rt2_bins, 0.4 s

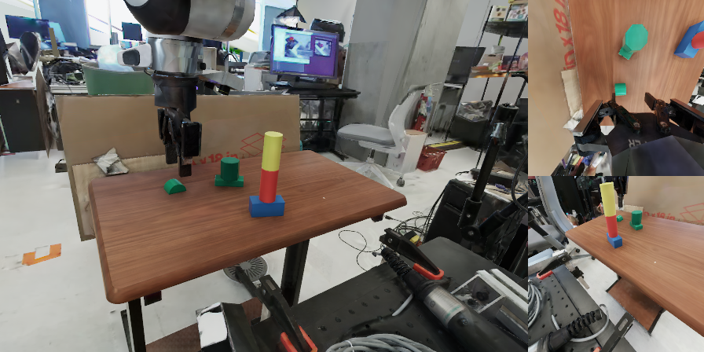R 626 183 58, -3 2 -100, -100 -9 3, 63. Camera 116 310 274, 78 -49 -40, -50 -86 9

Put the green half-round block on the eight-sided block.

0 128 128 113 128 129 128 109
